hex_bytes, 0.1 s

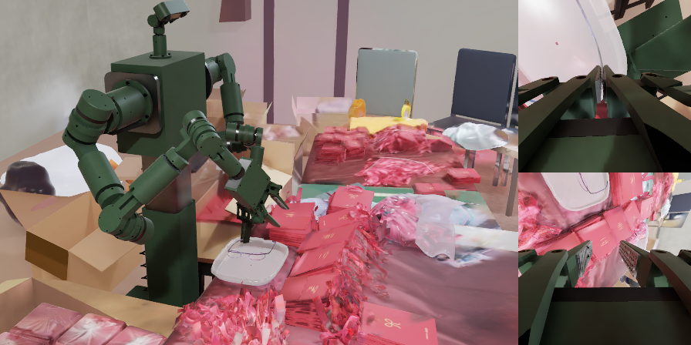R 53 643 1434, 48 73 49, 44 -69 58, 44. L -46 870 1753, -14 98 -14, -72 0 70, 2. Camera 918, 0 34 94, 100 0 0

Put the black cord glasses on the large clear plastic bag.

8008008008008008007677E87F783B800800800FFF
